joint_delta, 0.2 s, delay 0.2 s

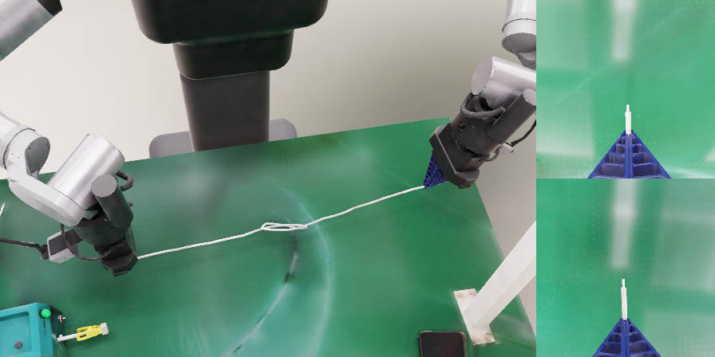R joints -43 -65 43 -113 -70 85 45, 314 -239 84, 0 0 -100, -99 -11 0, 2. L joints 4 77 -7 -113 87 69 -25, 256 330 79, 2 -26 -97, 99 11 -1, 2. Camera 804 -78 1123, -50 9 -86, 17 99 0

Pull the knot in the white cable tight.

R501498497502498499498498 L502501502499500499501498
